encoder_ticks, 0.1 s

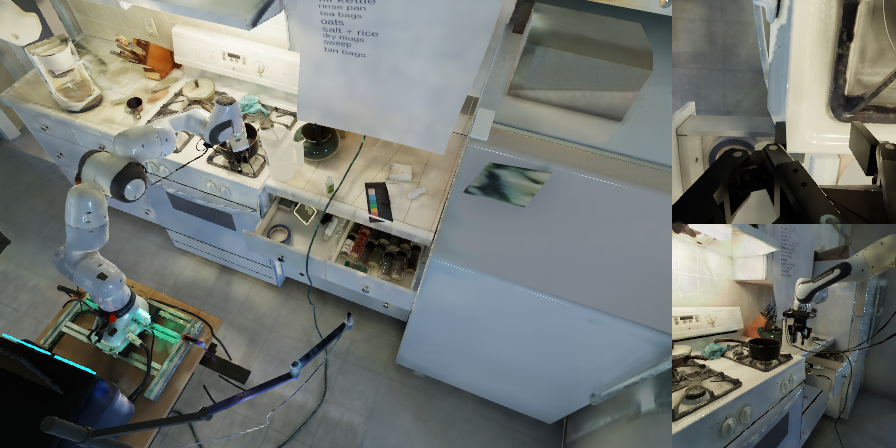R joints -8 28 -4 -90 3 119 74, 678 -135 295, 1 0 -100, 100 7 1, 51. Camera -294 -975 1638, 52 22 -82, 39 -92 0
1960,2367,1997,1029,2077,3397,2892,51

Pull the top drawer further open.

1962,2315,1963,932,2089,3442,3013,50
